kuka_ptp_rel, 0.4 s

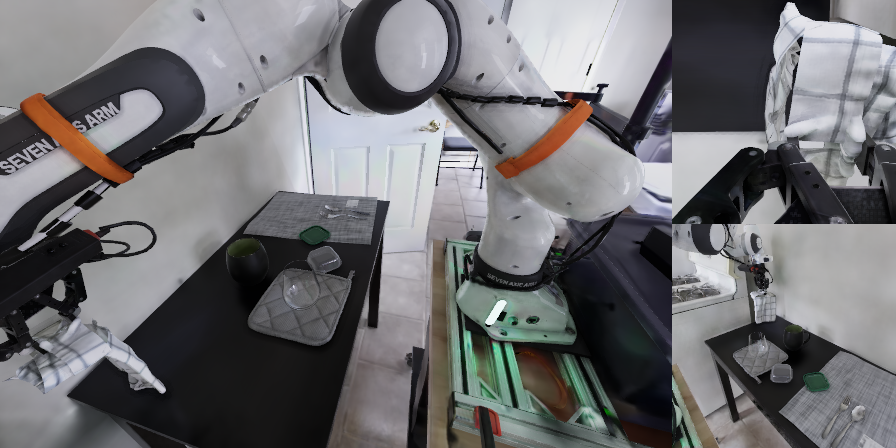R joints 24 48 13 -63 -18 112 41, 669 393 187, 9 -8 -99, 4 100 -7, 43. Camera 182 502 533, 28 -79 -54, -95 -31 -4

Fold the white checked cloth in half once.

GRIP(5.3)
